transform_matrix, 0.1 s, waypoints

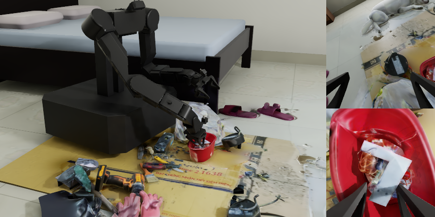R 478 3 71, 11 38 -92, 98 -19 4, 46. L 435 228 285, 92 0 -40, -14 -94 -32, 99. Camera 1288 -1537 898, -52 78 -34, 83 56 0
right matrix: 0.161 0.981 0.110 0.478 0.903 -0.192 0.385 0.003 0.398 0.038 -0.916 0.071; gripper: 0.046
left matrix: 0.376 -0.139 0.916 0.435 -0.347 -0.938 0.000 0.228 0.859 -0.318 -0.400 0.285; gripper: 0.099

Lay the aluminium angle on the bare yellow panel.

right matrix: 0.142 0.980 0.137 0.487 0.886 -0.188 0.423 0.018 0.441 0.061 -0.896 0.139; gripper: 0.039
